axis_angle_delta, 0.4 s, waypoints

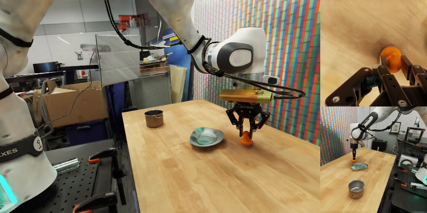R 682 48 43, 0 0 -100, -65 76 0, 23. Camera 308 -441 334, 15 95 -28, 98 -19 -10

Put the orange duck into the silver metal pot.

position: -5.6 6.0 8.8; gripper: 0.0
